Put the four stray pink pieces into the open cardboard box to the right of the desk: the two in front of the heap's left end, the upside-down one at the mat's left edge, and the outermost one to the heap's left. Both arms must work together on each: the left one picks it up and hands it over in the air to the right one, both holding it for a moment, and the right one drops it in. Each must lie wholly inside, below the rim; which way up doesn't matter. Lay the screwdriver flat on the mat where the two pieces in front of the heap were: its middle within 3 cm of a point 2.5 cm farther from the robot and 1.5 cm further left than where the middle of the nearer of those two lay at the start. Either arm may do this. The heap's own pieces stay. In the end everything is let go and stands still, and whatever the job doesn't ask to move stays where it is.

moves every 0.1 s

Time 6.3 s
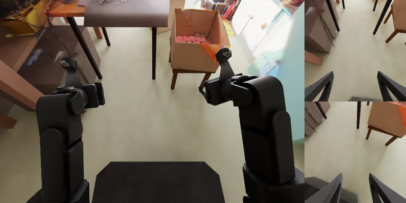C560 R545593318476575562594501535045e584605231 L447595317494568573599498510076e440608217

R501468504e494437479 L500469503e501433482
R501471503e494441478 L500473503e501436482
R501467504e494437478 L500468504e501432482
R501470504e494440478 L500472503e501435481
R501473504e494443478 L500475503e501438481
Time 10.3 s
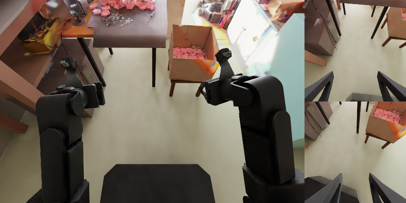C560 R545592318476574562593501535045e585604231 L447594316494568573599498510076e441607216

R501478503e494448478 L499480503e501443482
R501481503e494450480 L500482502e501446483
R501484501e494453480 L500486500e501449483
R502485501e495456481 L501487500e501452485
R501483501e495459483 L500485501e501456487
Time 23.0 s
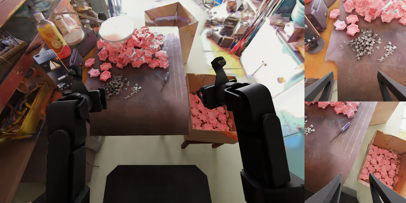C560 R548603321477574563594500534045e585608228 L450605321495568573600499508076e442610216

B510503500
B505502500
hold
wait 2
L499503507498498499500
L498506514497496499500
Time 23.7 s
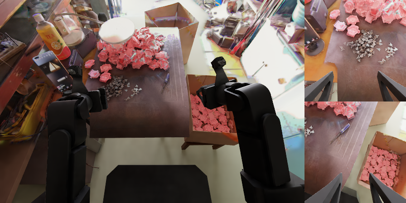C560 R545600319477574563594500534045e583605227 L446603319493569572599500510076e441607217

L496514534494490498500
L498520548492486496500
L501525558491485494500
L498529557489484495500
L497531556488484495500e515487566
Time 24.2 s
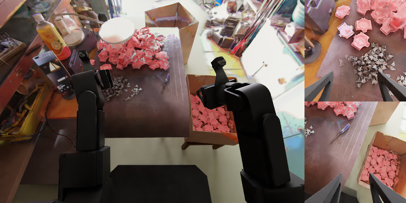C560 R545600319477574563594500534045e583605227 L443611342480578559593497535076e450606241

L497531555488484494500e510482566
L497527546489487497500
L502524538490490497500
L503519523493493497500
L501514514495495497500
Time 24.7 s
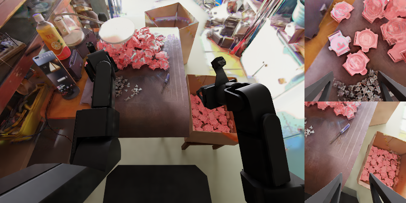C560 R545600319477574563594500534045e583605227 L442621360473586544585499553076e454599264

L500508505497497498500e496494510
L502503503e495496506
L501499503
L496498502
L495498502
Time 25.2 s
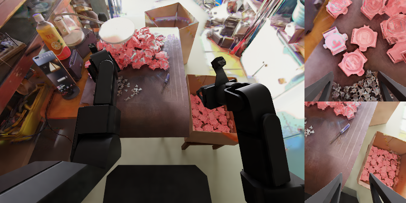C560 R545600319477574563594500534045e583605227 L443623361475587542584498554076e454598266

L495497502
L496497502
L498498501
hold
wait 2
L497506503500500500508
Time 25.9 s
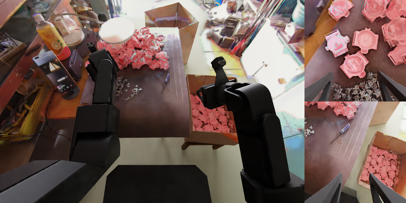C560 R545600319477574563594500534045e583605227 L442622362474587543584499554077e453598267

L494513506500500500508
L493520507499500500505
L492523505
L494519501e491497503
L496514498e491498501
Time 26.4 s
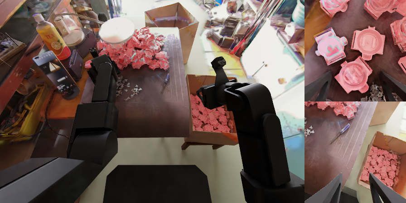C560 R545600319477574563594500534045e583605227 L440631364474587542584499554083e451597268

L496505500
L502503499
L504501500
L504501500
L503501500
L503501500
L503501500
L503501500
L503501499
L502501499
hold
R497500500499500502500 L501500499499500500460
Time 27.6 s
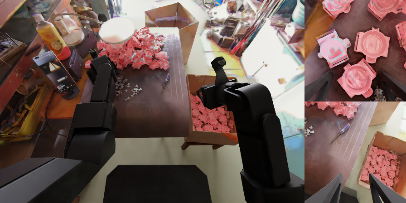C560 R545600319477574563594500534045e583605227 L439631364473587542584500555077e449597268

R493501501497499503500 L501500499499500500460
R484502504494498508500 L501500500500500500460
R477503508491497513500e498499520 L500500500500500500467
R474501511490497515500e499498525 L501491498500500499467
R475504510490495512500 L503482496500500499467e491499499
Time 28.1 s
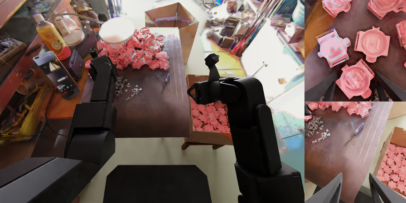C560 R536601321460576551590523537045e581605233 L440631364475588541584499554064e448597267

R477506510490496513500 L508473488503511500490e481507482
R474506510489497514500e501496522 L508466483508522501490
R472504510488497515500e504494524 L503476472510526500490
R475505509490494511500 L505485470510528500490
R479506510489496512500 L506484472510529500490
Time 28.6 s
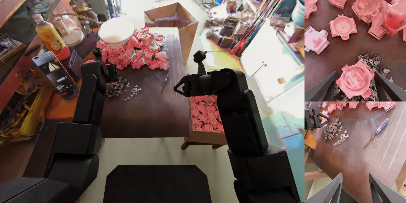C560 R523603324438571533578551537045e580603242 L449623355501584555599490512064e436601254

R476506509488497514500e501494520 L506484473510529500490
R472504510489497515500e502493522 L506484474510529501490
R476506509490495511500 L509488473508529501490
R479508510488496512500 L513489474508530501490
R475507509488496514500e496494520 L515489475508530501490
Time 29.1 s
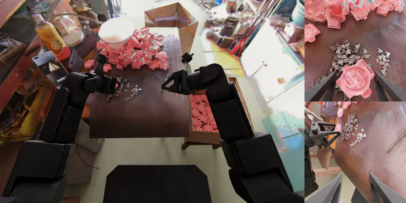C560 R510604327418556515558576529045e578602250 L458618343537574556589489456064e418598243

R471504510489497515500e497493522 L519490476508530501490
R477507510489496511500 L524490477508530500490
R475509509488496512500 L533490482507529500490
R467509509488496513500e484495521 L539490487506528501490
R462508507491497511500e485494521 L538487496506524500490
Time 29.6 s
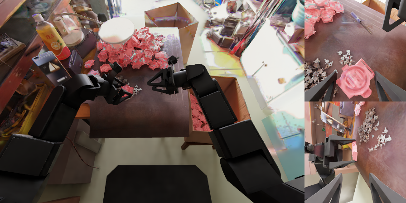C560 R496606331406535502535592516045e573600258 L476614332565566537553495416064e410592246

R467513506495497504500 L532487499506520500490
R471511502496498502500 L520493499504513500490
R471507499498499502500 L514495500502507500490
R481503500e497496509 L506497501501503501490
R489502501e503494510 L504496501
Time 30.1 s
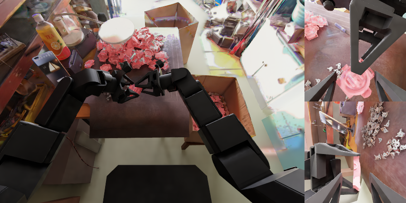C560 R484610331405531499530594513045e567599262 L483612331571565528538498408064e410590253

R496501500 L503496502
R503501503 L503496502
R504501503 L503496501
R503501503 L503496501
R503500503 L503496501
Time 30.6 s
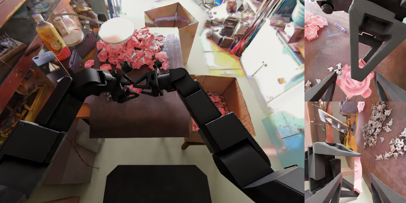C560 R483610331405531498531594514045e568599264 L483612331571565528538499408064e410590254

R502500503 L503496501
R501499502 L502497501
L501498500
hold
hold
R500500500500500500460
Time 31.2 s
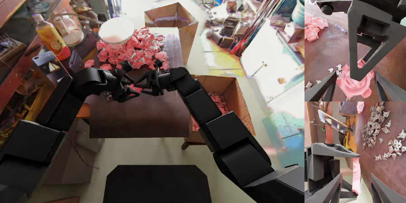C560 R484610331405532499531594514039e568598264 L484612332571564528538499408064e410590254

R500500500500500500460
R500500500499500500469
R500499500500500500489
R500498500500500500491
R500498500500500500491
R500498500500500500491
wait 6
L500499500500500500514
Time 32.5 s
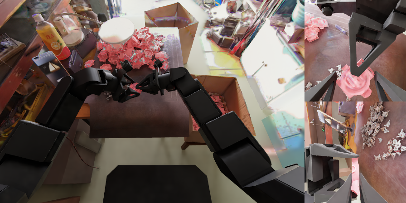C560 R484611331405532499532594513011e568598264 L484611332571565528538499407064e410590254

L500499500500500500513
L499499500500500500512
L499501500
hold
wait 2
L493495498
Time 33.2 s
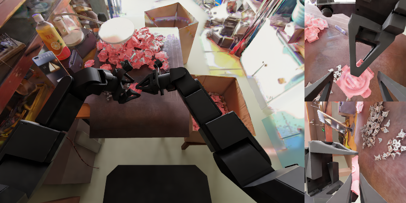C560 R484611331405532499532594513011e569598264 L484611331571564528538499407075e409590253

L487490496
R509496500 L474490481500498501500
R519493500 L460493467500496502500
R543496501502502493491e536494496 L448508477498490504500
R562500503503504487491e550490493 L445516499496485506500
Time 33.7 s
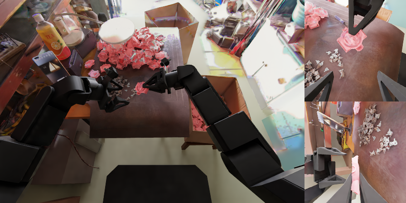C560 R495609332407538500538592513011e576597263 L471611323568566531545496411075e402588243

R575505501504505481491 L446515528496482506500
R574508500504506478491 L447515542495481506500
R571509499505506478491 L450515552494479506500
R571513498505506478491 L453511557495479506500
R571522497503506477491e545478486 L460510559494477505500
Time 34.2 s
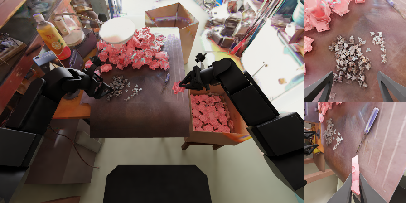C560 R532614336430569516571569514011e601588259 L449618343547576545572496431076e402585249

R570528498503507477491e540477488 L469510560493475505500
R567537500503507476491 L478506560493475504500
R563542501502507477491 L482504560492475504500
R557554499500506478491 L487504551493479504500
R557562499499507478491 L491505541494483503500
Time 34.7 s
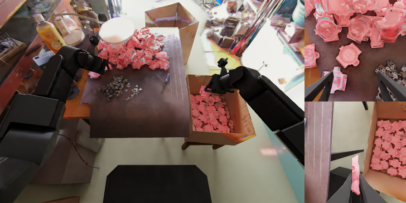C560 R564630340466589531594533508011e614581256 L439620371520584551594499466076e413584269

R551569499498507481491 L493508525495489502500
R545574498497506484491 L495507515496493501500
R533580495496505490491 L496505506497496501500
R517582496496503495491 L499502503
R507572496495502498491 L501499502
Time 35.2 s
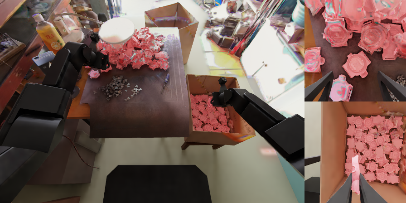C560 R581663342486593534599514503011e609583259 L437622376514587548597499475076e417581275

R506558498495502499491 L500499502
R508538499497502499491e477506515 L500498502
R506528496497502498491e483505510 L500498502
R500516495498503501491 L500499502
R497507497
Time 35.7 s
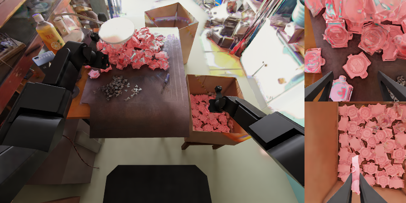C560 R584677341488594531599512501011e601585265 L437622377514587548597499475076e417581276

R496501500
R495501501
R495502500
R495501500
R495500500
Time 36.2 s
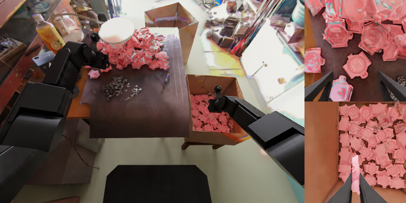C560 R583677342487594531599513501011e600585266 L437622377514587548597499475076e417581276

R498500499
hold
hold
R499500499500500500536 L502505504500500500509
R499500499500500500536 L504511508500500500509
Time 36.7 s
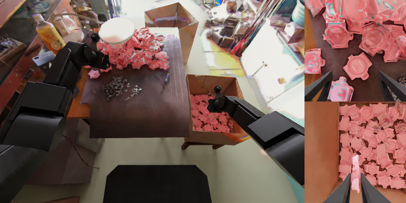C560 R583677342487594531599513501027e601585265 L437623378513587548597499475081e418581277

R499490498500499500529 L505519508499500500505
R498480497500499500509 L504524506
R498464498 L501521501
R506457493 L499515498
R505463495 L499506498
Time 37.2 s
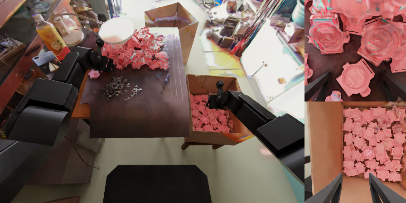C560 R582664341487594530599513501044e606585260 L439631380513587548597499475084e420579280

R499472499
R499487498
R501497496
R507502494
R508502494
R508502494
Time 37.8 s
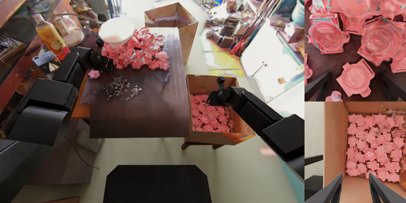C560 R579659342486594532599514503044e608584258 L438631380513587548597499475084e420579280

R508502494
R506501495
R503499498
hold
hold
